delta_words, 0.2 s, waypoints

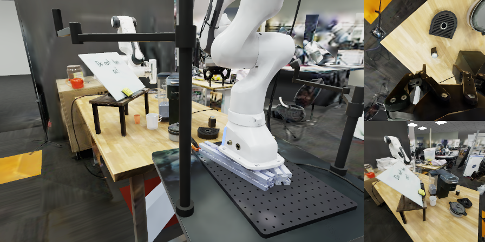R 183 202 1146, 8 95 30, -100 6 7, 62. Camera 482, 0 33 94, 100 0 0

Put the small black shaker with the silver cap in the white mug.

R left 4 down 32 away 13 tipaway 5 cw 5 tipright 1 close 5
